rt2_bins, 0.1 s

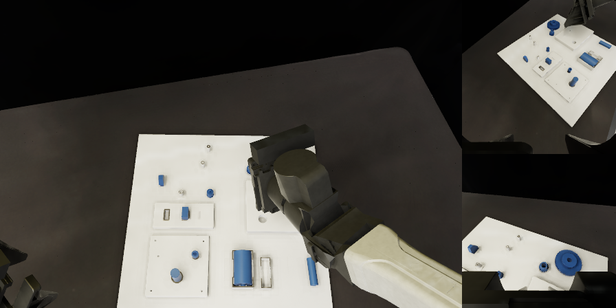R 395 -124 90, 81 14 -56, 15 -99 -3, 31. L 298 252 170, 38 -62 -69, -86 -52 0, 74. Camera 141 20 744, 44 -14 -89, -25 -97 3

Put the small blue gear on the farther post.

0 133 125 125 128 124 131 149 128 128 128 128 128 128 0
